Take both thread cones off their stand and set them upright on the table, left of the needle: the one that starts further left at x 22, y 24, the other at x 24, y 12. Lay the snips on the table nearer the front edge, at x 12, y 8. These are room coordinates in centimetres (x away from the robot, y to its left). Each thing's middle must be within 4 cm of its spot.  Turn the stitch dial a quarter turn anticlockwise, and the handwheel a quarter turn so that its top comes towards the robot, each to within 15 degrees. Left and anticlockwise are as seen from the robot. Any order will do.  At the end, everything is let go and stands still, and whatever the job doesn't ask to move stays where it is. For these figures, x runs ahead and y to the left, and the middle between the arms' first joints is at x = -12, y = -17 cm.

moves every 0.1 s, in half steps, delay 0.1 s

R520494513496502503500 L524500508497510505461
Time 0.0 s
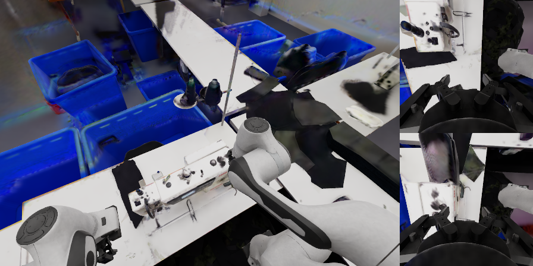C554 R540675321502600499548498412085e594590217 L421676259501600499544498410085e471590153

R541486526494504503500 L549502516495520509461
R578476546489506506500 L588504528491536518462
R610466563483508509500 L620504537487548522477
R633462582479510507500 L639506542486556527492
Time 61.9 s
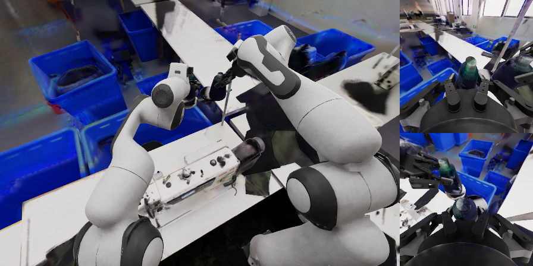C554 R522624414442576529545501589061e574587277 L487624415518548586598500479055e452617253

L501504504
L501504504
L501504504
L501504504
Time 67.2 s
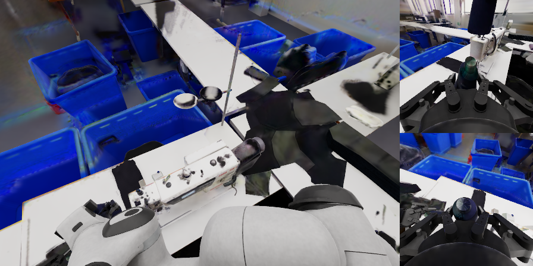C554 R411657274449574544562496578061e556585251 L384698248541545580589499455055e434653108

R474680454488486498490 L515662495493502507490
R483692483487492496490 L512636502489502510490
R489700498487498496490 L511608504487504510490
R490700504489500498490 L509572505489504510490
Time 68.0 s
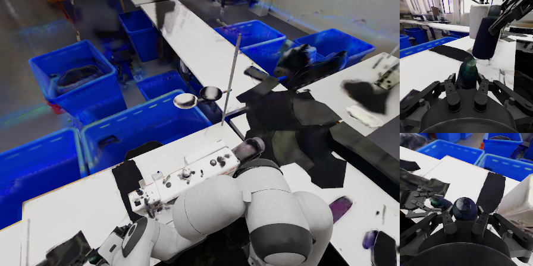C554 R412710263446576535554500584061e535598271 L385730247542544579589498454055e426657110

R480616511 L514500498493502509490
R472582517 L514498498493502509490
R471558519 L514496500493502507490
R471536521503504504490 L516496501493502507490
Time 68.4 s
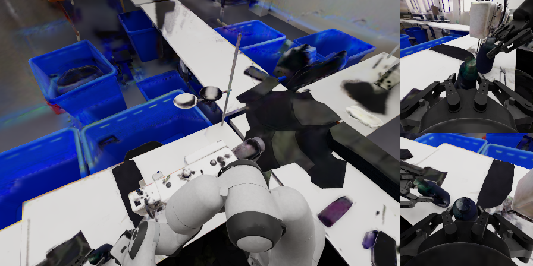C554 R414727261447578534554500584061e527605276 L385730246541545579589499454055e425656110

R475522520503504504490 L516494501495502505490
R477516522502506502490 L512494500
R477512520502506502490 L506498499
R479512520504506501490
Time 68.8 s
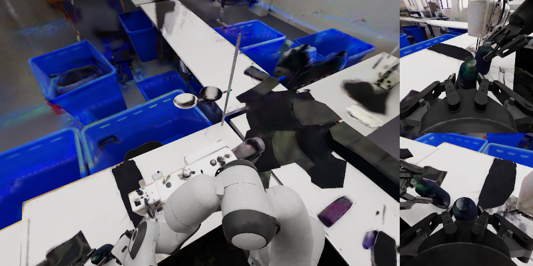C554 R413729262446577533554501584061e525607277 L387730247541549577588500453055e425652111

R479514520504506501490
R483516517 L496498501
R487514510 L496498501
R493510505 L496498501
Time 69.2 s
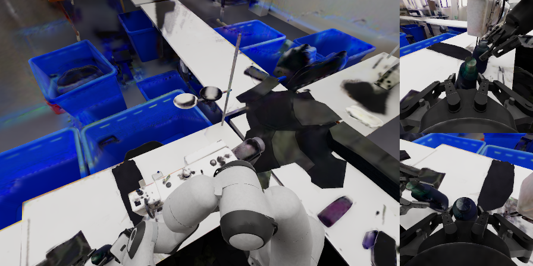C554 R411730264446576536556500583061e524608277 L387730246541549577588500453055e425651111

R496504503 L496498501
L496498501
R502494500 L496498501
R504494499 L496498503
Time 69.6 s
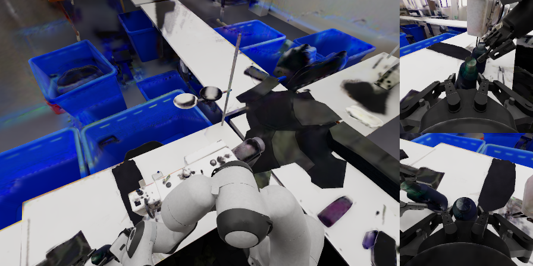C554 R410731264447577536556500583061e523610278 L387730246541549577588500453055e425651111

R504494499 L498498502
R504494499 L499498504
R504494499 L499496504
R504494501 L499496504
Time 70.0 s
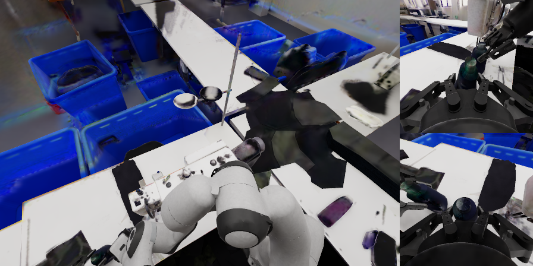C554 R410731264447577536556500583061e523610277 L387730246541549577588500453055e425651111

R504494501 L499496504
R504494501
R504494501
R504494501
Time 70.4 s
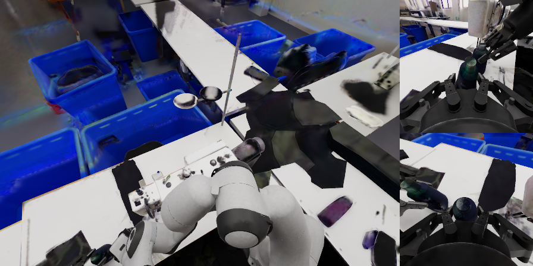C554 R410731264447577536556500583061e523610277 L387730247540548578589500454055e425652111

R504494501
R504496499
R506498499
R506500499 L502502498
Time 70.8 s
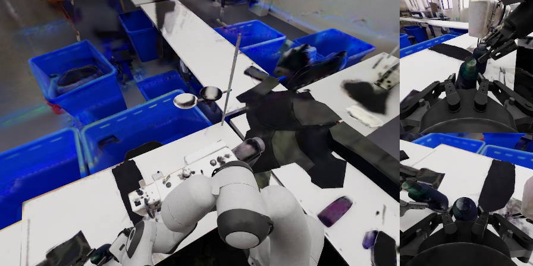C554 R410731264446576536556500583061e523610277 L386729247540548578589500454055e425653111

R506502499 L504502497
R506502499
hold
hold
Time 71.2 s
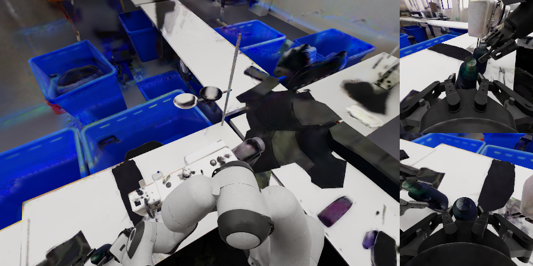C554 R411731264447576536556500583061e523609277 L387730247541548578589500453055e425653111

hold
hold
hold
R498500500498500500524 L500500498498500500530
R498500500498500500524 L500500498498500500530
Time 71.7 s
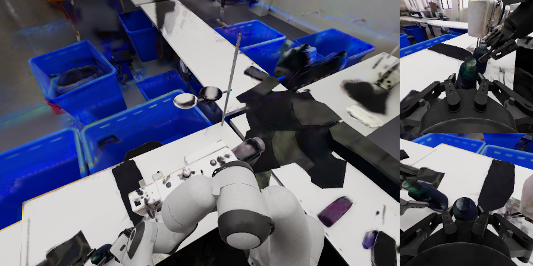C554 R411731264447576536556500583061e524609277 L387730247541548578588500453055e425653111

R498500500498500500524 L500500498498500500530
R500500500498500498517 L500500498500500500522
R500504500498500498506 L500500498500500500510
R502506500
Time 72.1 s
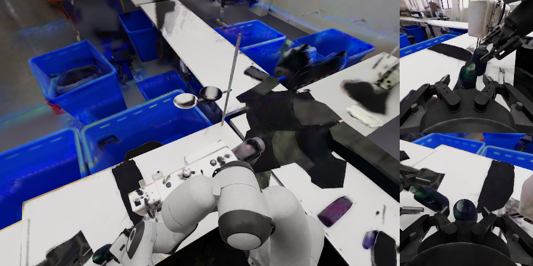C554 R411730264446576537556500583084e524609277 L387730247541548578589500454085e425653111

R502506500
R502506498
R502506498
R502506498
R502506498
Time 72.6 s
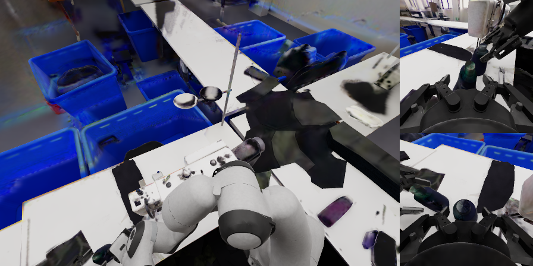C554 R411730264446576536556500583085e524609277 L387730247541548578589500454085e425653110

R502506498
R502506498
R500506498
R511488492 L492490485
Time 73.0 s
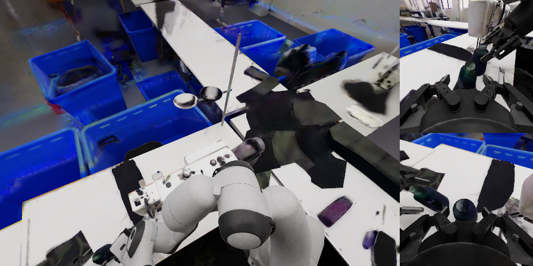C554 R411730264447577536556501583085e524609277 L387730247541548578589500454085e426653110

R520472485 L485482470
R535446476 L471466448
R546420472 L463452433
R555398475506498501500 L460438429e553454491
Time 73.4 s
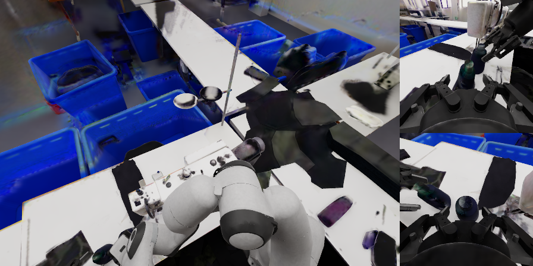C554 R413729261448578534557502582085e526607276 L385727242541549577588500453085e429652109

R559384478509498503500 L463432433e550446496
R555396487509498503500 L471442446
R550410494509500503500 L481456457
R537442502509500503500 L490476475
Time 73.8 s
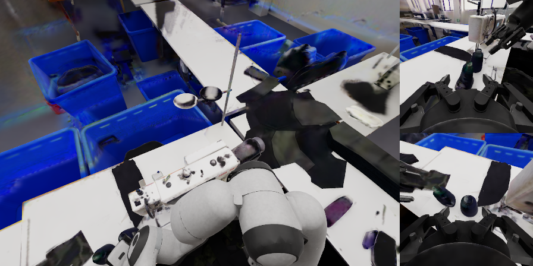C554 R419714256447578533556502583085e535597269 L378716232540547579589500455085e438649107

R525466506506500501500 L498490488e496460511
R515484508
R509492507 L502502500
R505492505 L502504500
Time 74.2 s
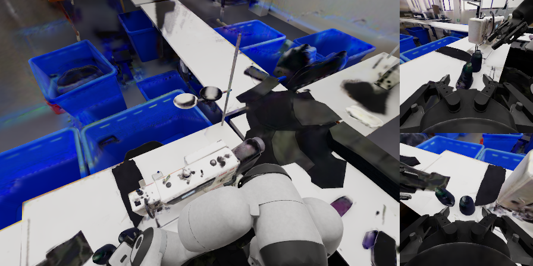C554 R421711256447577535556501583085e539594266 L378714230540547578589500455085e440647107

R503490504 L502504500
R502490502 L502506500
R502490502 L502506502
R502490500 L501504504
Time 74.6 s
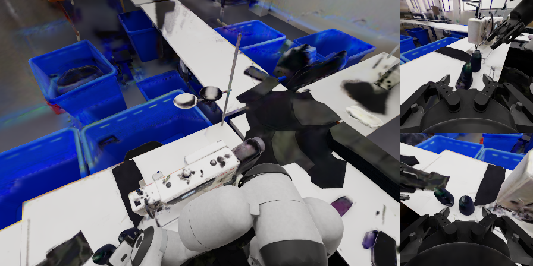C554 R422711256447577535556501583085e539593266 L378714230540547578589500454085e439645108

R502492500 L499502504
R502496500 L497500505
L494500503
L494498503
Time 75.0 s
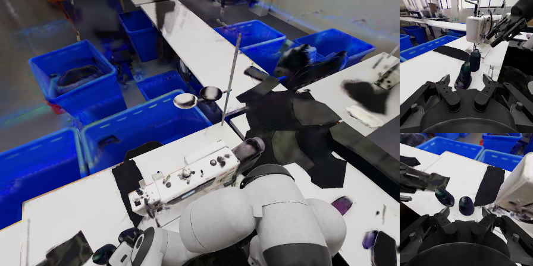C554 R422710256447577536556500583085e540593265 L379715230542549577588499452085e438642109

L494498501
L496498501
hold
hold
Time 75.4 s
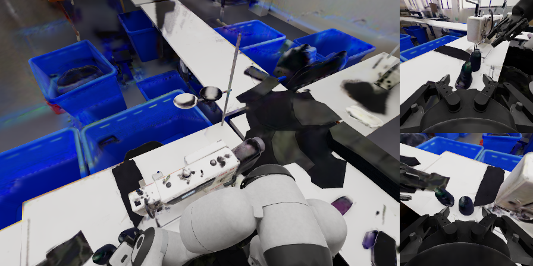C554 R422710256447577536556500583085e540593265 L378715230541549577588500453085e438642109

hold
hold
hold
hold
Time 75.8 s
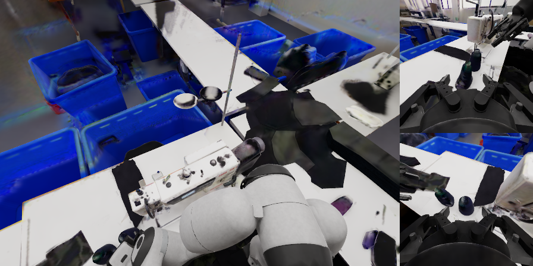C554 R422710256447577536556500583085e540593265 L378715230541549577588500453085e438642109

hold
hold
hold
hold
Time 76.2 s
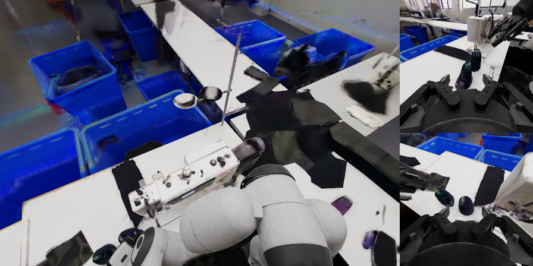C554 R422710256447577536556500583085e540593265 L378715230541549577588500453085e438642109

hold
hold
hold
hold
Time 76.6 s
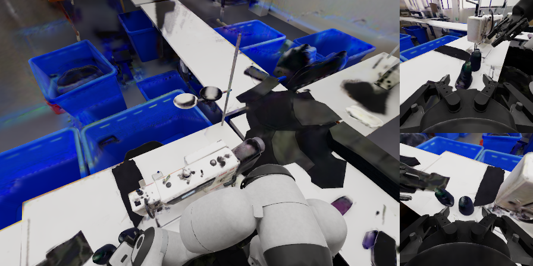C554 R422710256447577536556500583085e540593265 L378715230541549577588500453085e438642109

done
